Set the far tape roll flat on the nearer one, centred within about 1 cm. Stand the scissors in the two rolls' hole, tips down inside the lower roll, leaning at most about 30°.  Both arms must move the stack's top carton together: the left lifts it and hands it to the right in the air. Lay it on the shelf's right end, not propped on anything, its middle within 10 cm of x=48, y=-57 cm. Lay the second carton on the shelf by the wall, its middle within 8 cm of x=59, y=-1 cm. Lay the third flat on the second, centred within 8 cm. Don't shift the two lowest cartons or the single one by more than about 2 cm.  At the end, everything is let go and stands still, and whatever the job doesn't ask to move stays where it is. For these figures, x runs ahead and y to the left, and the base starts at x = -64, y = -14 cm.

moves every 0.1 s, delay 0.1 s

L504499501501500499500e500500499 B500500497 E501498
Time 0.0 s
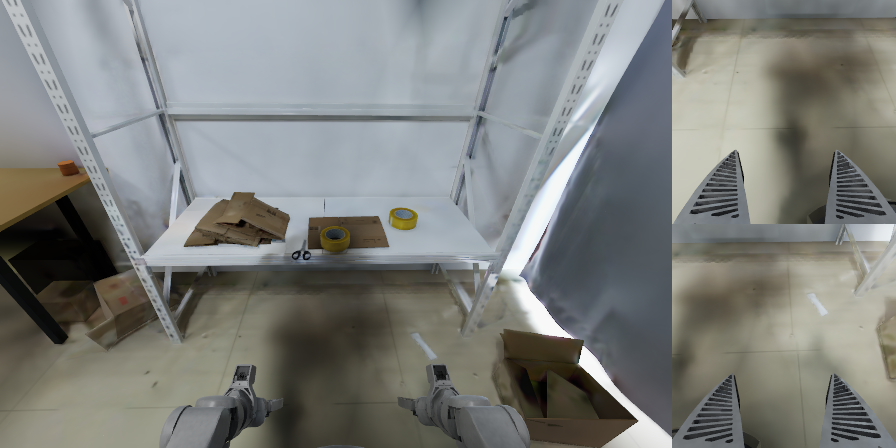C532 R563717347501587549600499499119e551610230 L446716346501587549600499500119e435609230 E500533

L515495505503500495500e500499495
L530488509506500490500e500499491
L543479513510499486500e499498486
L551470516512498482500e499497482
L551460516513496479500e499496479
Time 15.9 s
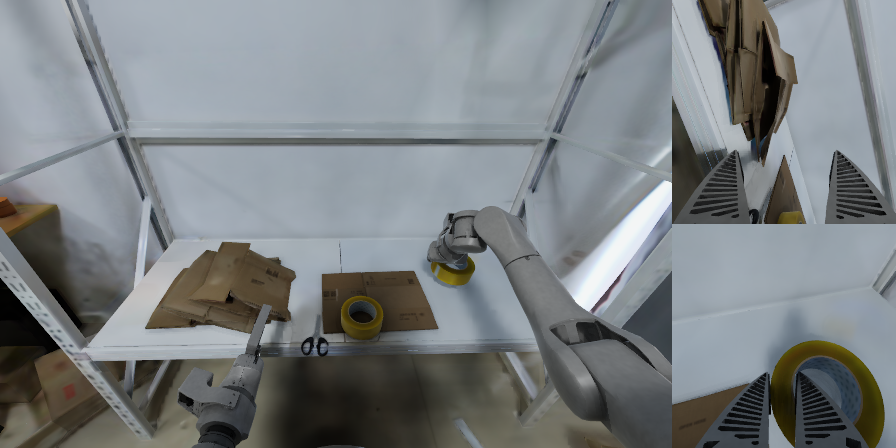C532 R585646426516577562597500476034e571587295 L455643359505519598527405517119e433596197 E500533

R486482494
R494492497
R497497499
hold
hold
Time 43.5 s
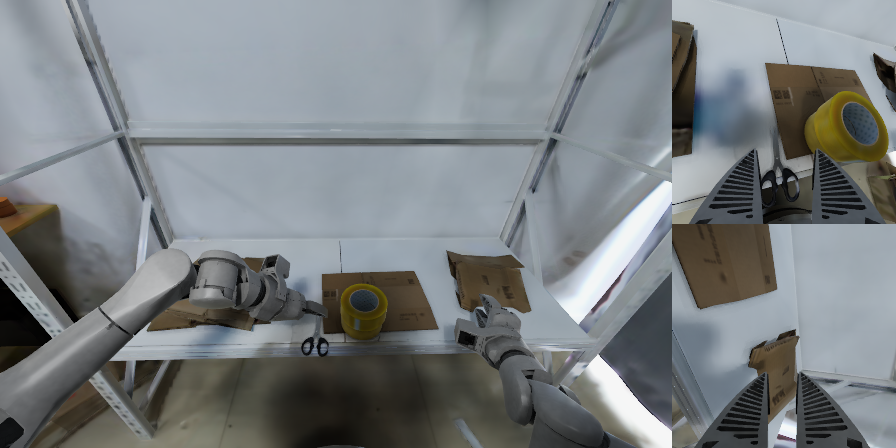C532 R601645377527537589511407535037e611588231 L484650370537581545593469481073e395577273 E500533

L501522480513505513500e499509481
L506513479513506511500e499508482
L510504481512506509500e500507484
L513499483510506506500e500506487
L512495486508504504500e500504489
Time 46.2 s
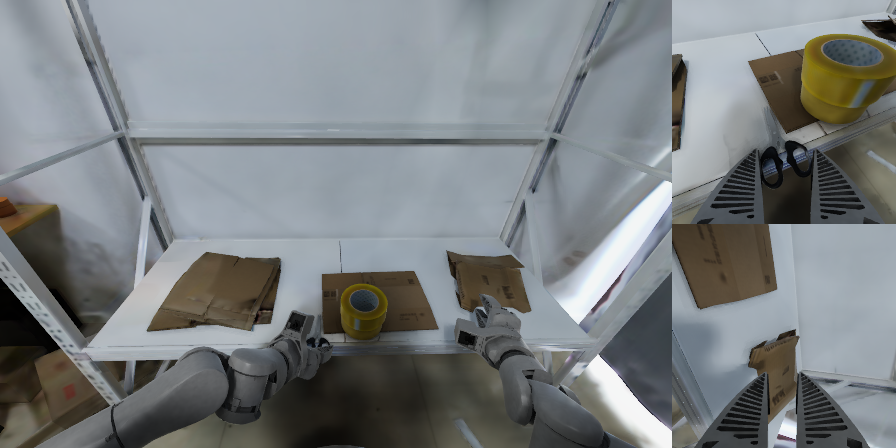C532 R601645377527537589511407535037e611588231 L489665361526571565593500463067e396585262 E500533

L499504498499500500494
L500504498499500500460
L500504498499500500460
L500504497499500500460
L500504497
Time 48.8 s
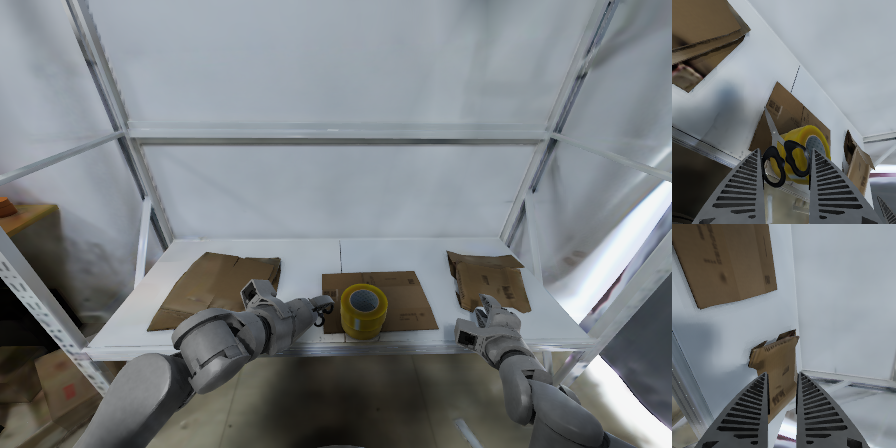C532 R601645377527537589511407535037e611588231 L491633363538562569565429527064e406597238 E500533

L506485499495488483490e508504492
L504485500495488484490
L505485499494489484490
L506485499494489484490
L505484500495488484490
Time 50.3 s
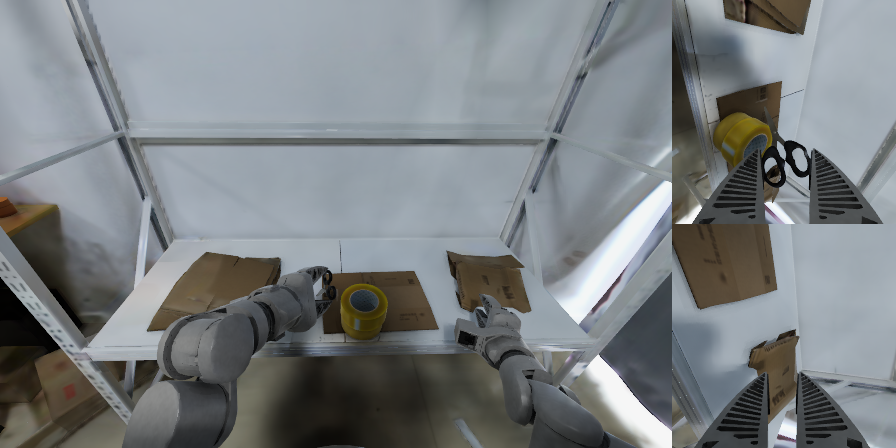C532 R601645377527537589511407535037e611588231 L494614364538550578486420558064e425606230 E500533

L503499499
L503500499
L503500499
L503500499
hold
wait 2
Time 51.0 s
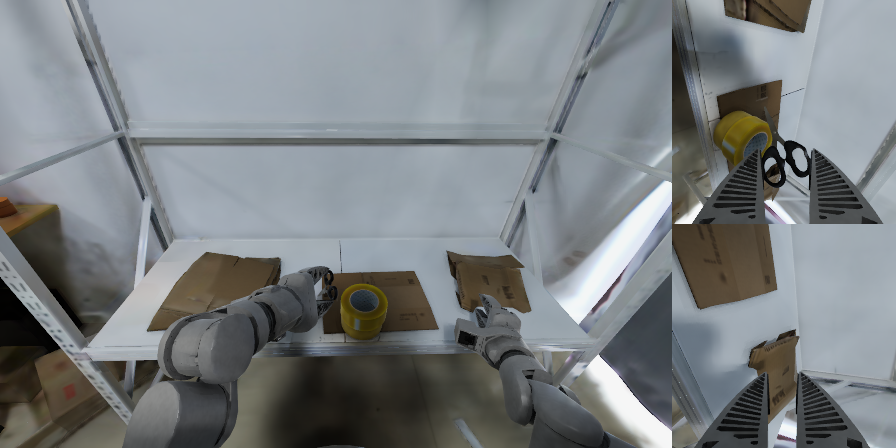C532 R601645377527537589511407535037e611588231 L495614364538550578486420559064e425606231 E500533

hold
L501499502500500499490e499500502
L505495506499499494490e498500508
L509492511497497488490e498501515
L511491515495496483490e497501521
L512491517493496481490e497500526
L512493518490495480490e496499530
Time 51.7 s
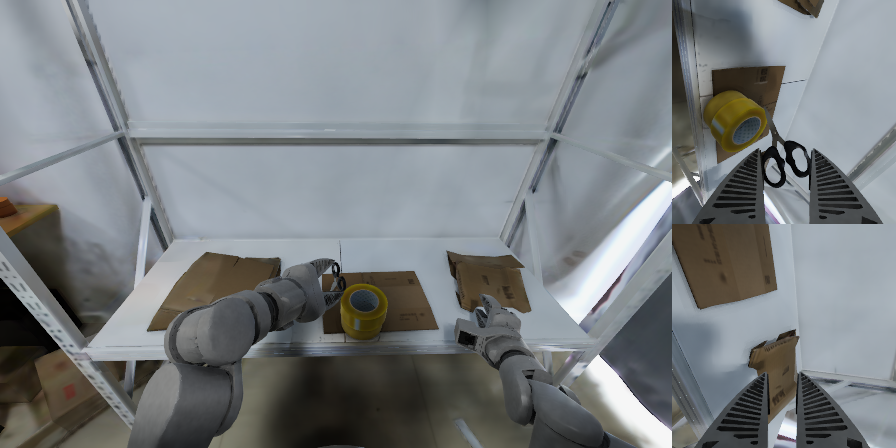C532 R601645377527537589511407535037e611588231 L500610368546546576469428562064e424606237 E500533

L512496517488495480490e496498532
L513499514488496482490e496497531
L512503510488497486490e497496529
L510505507488497489490e497496526
L508505504490498492490e498496520
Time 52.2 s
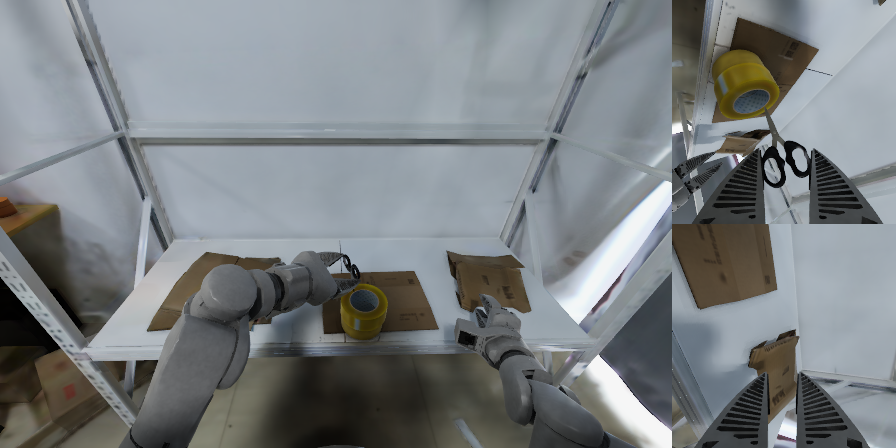C532 R601645377527537589511407535037e611588231 L508610373556546569446457572064e423605250 E500533

L504503503494499496490e498497512
L501501502e499499505
hold
hold
L499502500
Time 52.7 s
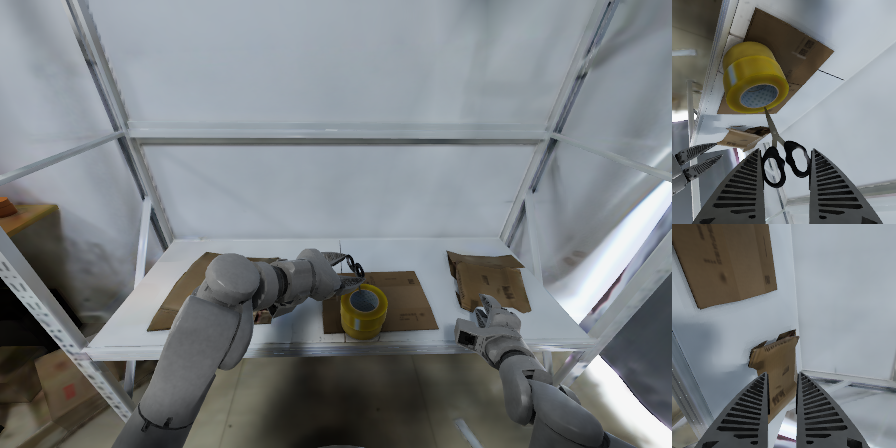C532 R601645377527537589511407535037e611588231 L510611374558547566443466574064e422604256 E500533

L499502500
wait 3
L501505501
L503510501
L504513501
L506515501e491497500
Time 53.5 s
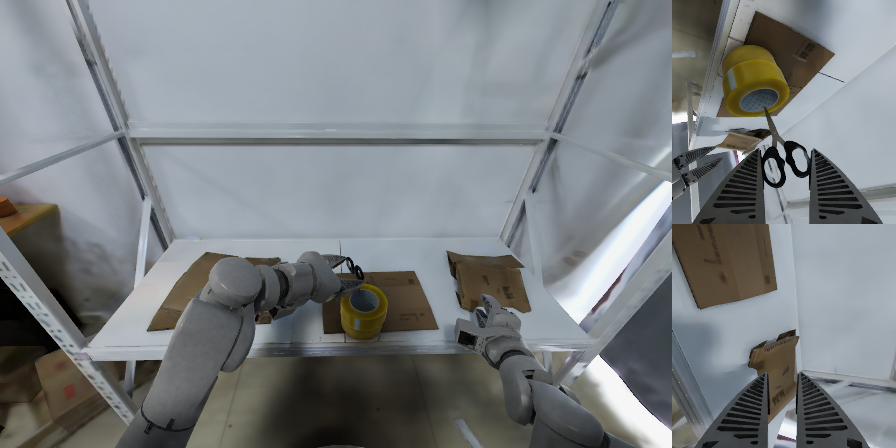C532 R601645377527537589511407535037e611588231 L510614375557548566442466574063e423604255 E500533

L506515501e490496501
L501515502
L504514501
L504512500
L504511500
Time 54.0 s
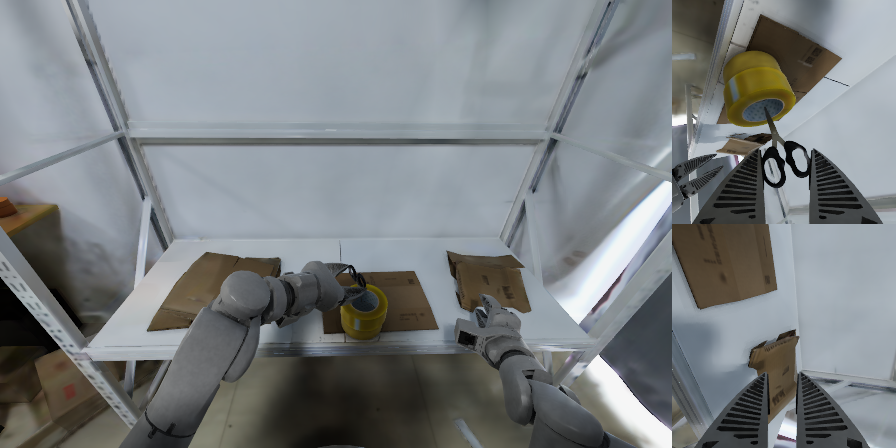C532 R601645377527537589511407535037e611588231 L512621375557548566443466574063e421604253 E500533

L505512501
L505514501
L505515500
L505515500
L506513500
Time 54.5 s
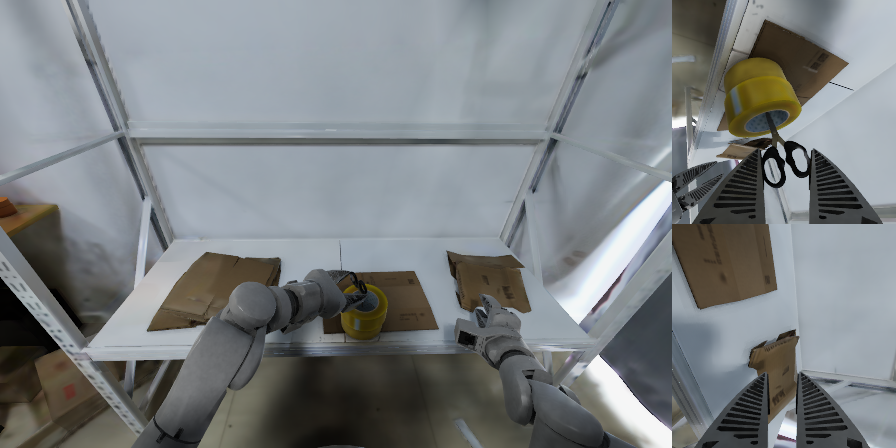C532 R601645377527537589511407535037e611588231 L513627376557548566443466574063e422604252 E500533

L505513501
L505514501
L505512500e509504496
L505510500e509504496
L503510501
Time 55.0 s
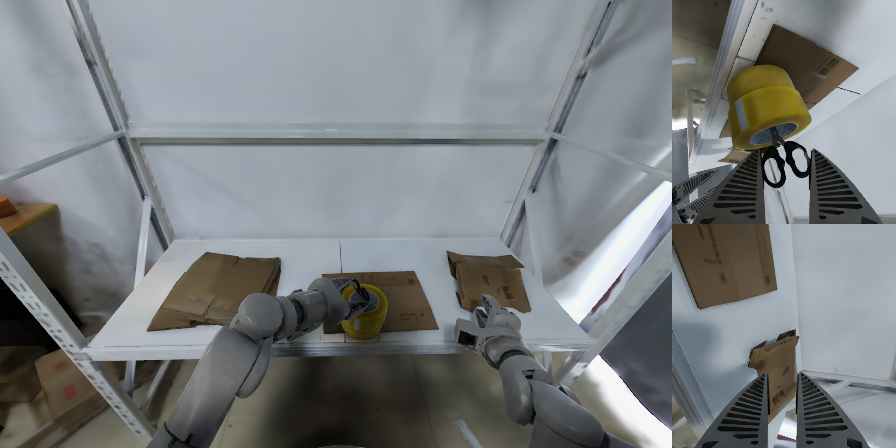C532 R601645377527537589511407535037e611588231 L515634377558548566443466575063e424605250 E500533

L500506502499500500521
L499501501500500500521
L499499501500499500520
L500499501500499500505
hold
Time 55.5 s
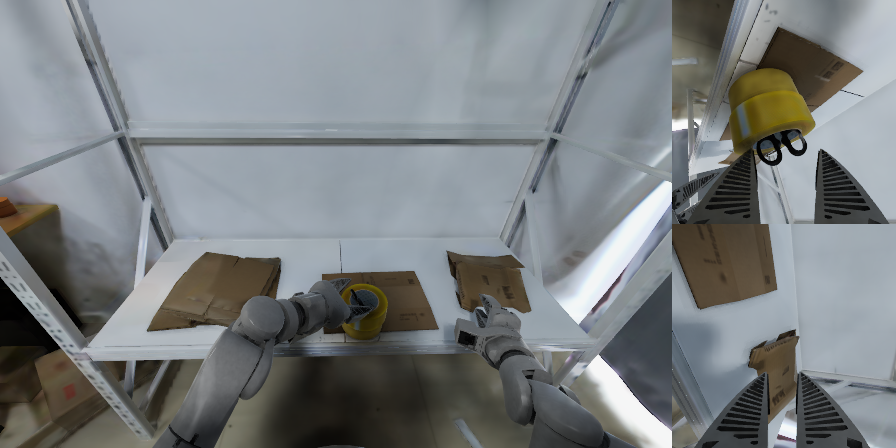C532 R601645377527537589511407535037e611588231 L516636377558548566443467575082e425606249 E500533

hold
hold
L497494498
L494489496
L485478491
L478469488
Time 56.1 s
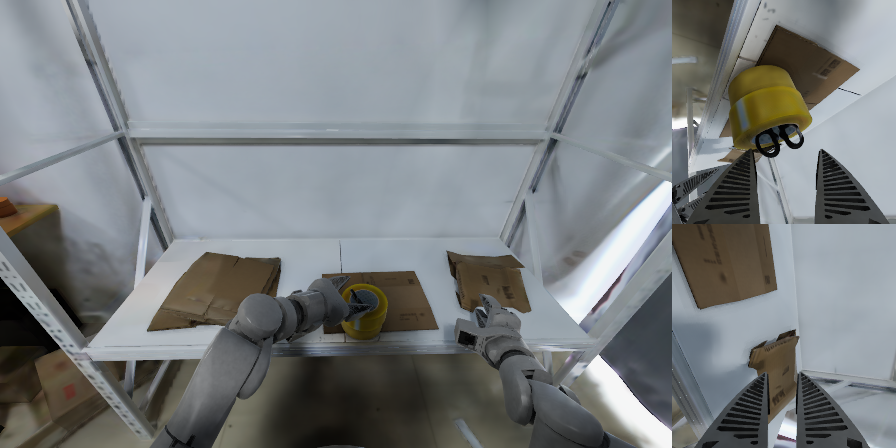C532 R601645377527537589511407535037e611588231 L514632376558548566442467575083e424605249 E500533

L476466487504503504460
L477468486508505507460
L481475487511507510460
L485480488512509512485
L486483490512509512493e464479494
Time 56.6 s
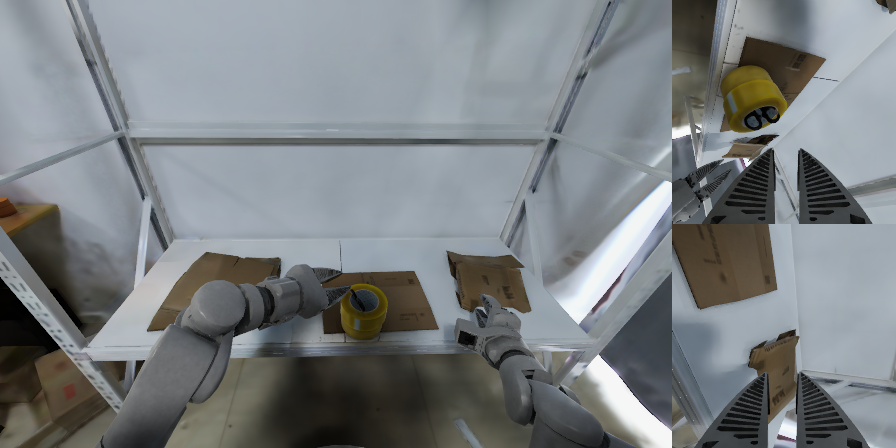C532 R601645377527537589511407535037e611588231 L504617370558546567452453574027e413601245 E500533

L486483490513509512500e465477492
L487484489513509512500
L488484488512509512500
L487484488512509512500
L487483489513509512500
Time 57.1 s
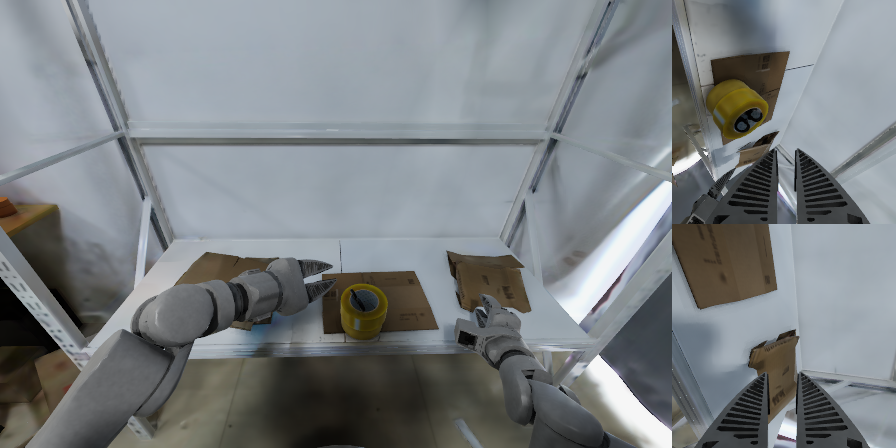C532 R601645377527537589511407535037e611588231 L497608367559542569471431567023e399591242 E500533

L488484488512509511500
L488485488512510512500
L490487488511509511500e481475488
L492489489510508510500
L496493490506506506500
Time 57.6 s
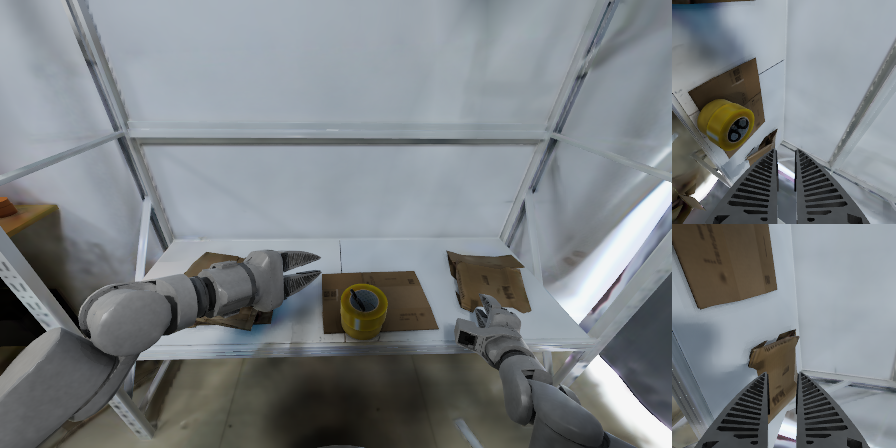C532 R601645377527537589511407535037e611588231 L489597363561538570498413549023e388580235 E500533

L498496493504504504500
L499499496502502502500
L500501498
hold
hold
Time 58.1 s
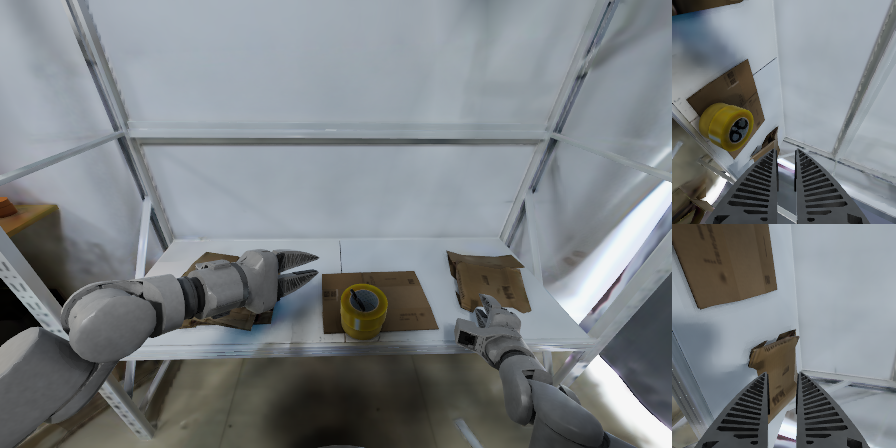C532 R601645377527537589511407535037e611588231 L488595361562537569505410544023e386576232 E500533

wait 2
L496502503e500500500
L489505510501497499500e500500498
L479509519502493498500e501500496
L468517525502490499500e501501494
L456524530503487499500e502501493
L446529531504485500500e502501491
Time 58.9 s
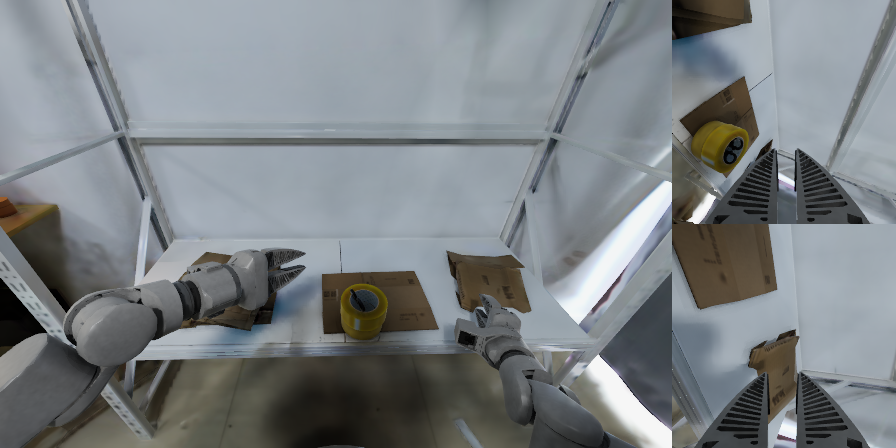C532 R601645377527537589511407535037e611588231 L478599369555533576499408540023e386576231 E500533

L437535528505484501500e502501489
L430538523506483502500e502500488
L427543515506484504500e502500488
L425545506507485507500e503500487
L427545496507486508500e503500486
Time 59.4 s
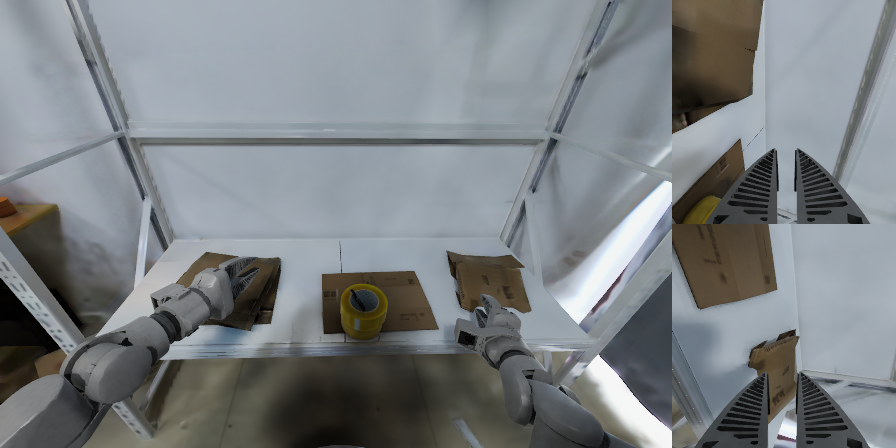C532 R600645377527537589511407535037e611588231 L445614382531523592494404526023e387576226 E500533

L431543486507488509500e503500486
L438541478507490511500e503499487
L446538471507493512500e503499487
L455534467506495512500e503499488
L464531464505497511500e502498488
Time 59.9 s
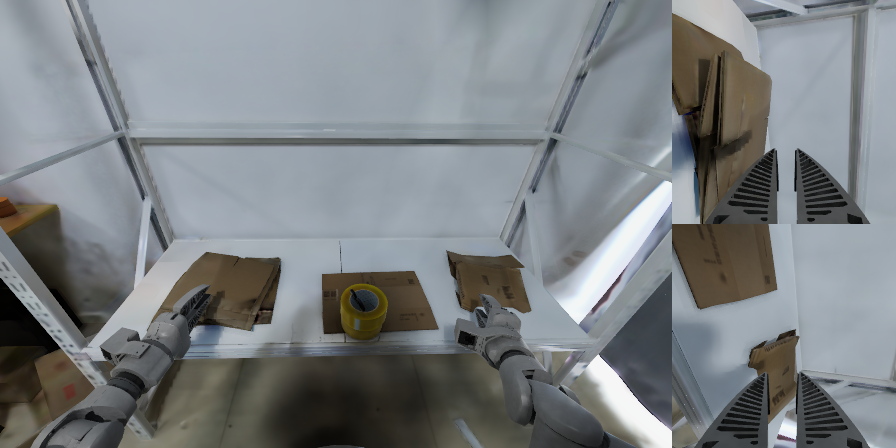C532 R600645377527537589511407535037e611588231 L415632374512512599509401511023e388575220 E500533

L472526464504499510500e502498489
L479522466503500508500e502498490
L486518471502501507500e502499492
L491514477501501505500e501499494
L494509486e501499497
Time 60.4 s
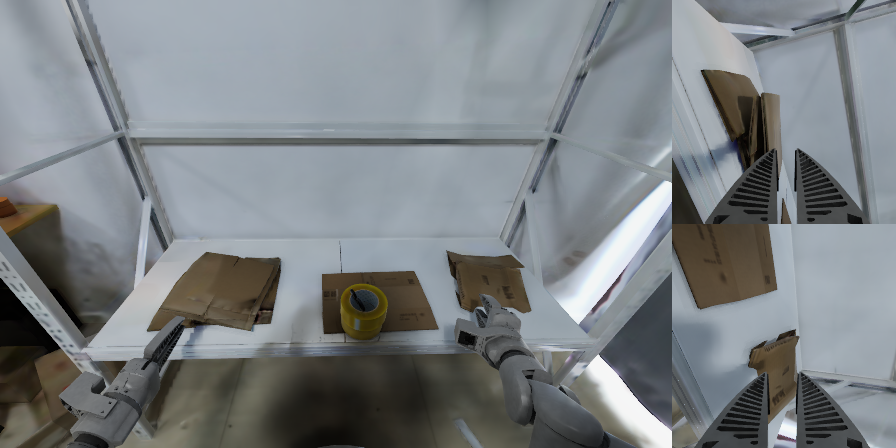C532 R600645377527537589511407535037e611588231 L405641359510506599524403503023e389575216 E500533

L498506493e501500499
L499502498
hold
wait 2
L499503504
L499505509500499499500
